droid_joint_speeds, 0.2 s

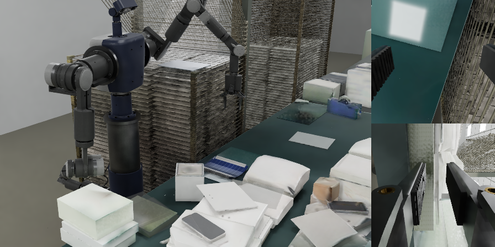R joints -93 86 -39 -62 -63 133 43, 137 -325 26, 98 -18 -1, 1 -1 100, 20. L joints -52 100 109 -103 151 46 121, 461 408 260, 1 -2 -100, -100 2 -1, 75. Camera 943 -1677 951, -32 88 -34, 94 34 0

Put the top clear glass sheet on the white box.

[0.06, -0.02, 0.02, 0.01, 0.01, -0.03, 0.02, 0.83, 0.00, 0.00, 0.00, 0.00, 0.00, 0.00, 0.00, 0.00]
